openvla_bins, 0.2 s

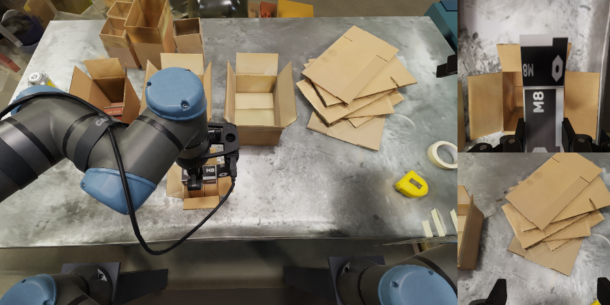R 432 -149 432, -2 -9 100, 100 -1 1, 87. L -76 50 581, -1 42 91, 7 90 -42, 37. Camera 749, 1 -43 -90

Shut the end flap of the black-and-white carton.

108 121 140 130 117 118 253 128 128 128 128 128 128 68
